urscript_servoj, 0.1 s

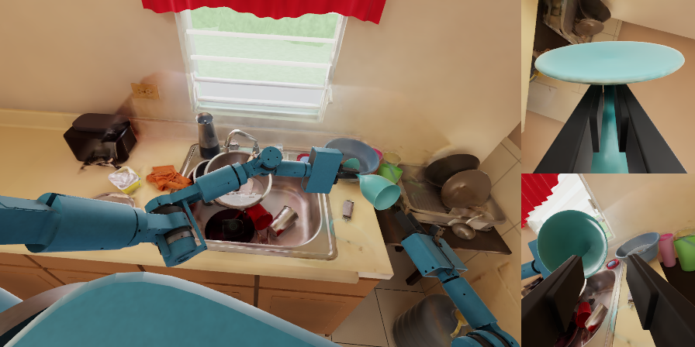R joints 105 -83 60 93 26 -13 -162, 573 -208 219, 83 56 1, 49 -72 -49, 35. L joints -126 -101 127 -59 -74 28 -43, 697 -55 214, 47 -87 -17, 31 -2 95, 9. Torso joints 419. Base. Head 22 45. Camera 57 24 765, 67 25 -70, 38 -93 3
servoj([1.8375, -1.4439, 1.0421, 1.6318, 0.4476, -0.2245, -2.8281]) # right
rq_move(130) # right
servoj([-2.2018, -1.7611, 2.2215, -1.0227, -1.2874, 0.4847, -0.7591]) # left
rq_move(222) # left
set_torso([0.419])
set_base([0.000, 0.000, 0.0000])
set_head([0.3838, 0.7850])

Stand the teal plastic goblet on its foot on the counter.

servoj([1.9006, -1.4743, 1.0439, 1.5759, 0.4478, -0.2399, -2.8230]) # right
rq_move(134) # right
servoj([-2.2024, -1.7601, 2.2236, -1.0227, -1.2895, 0.4832, -0.7591]) # left
rq_move(255) # left
set_head([0.3819, 0.7844])
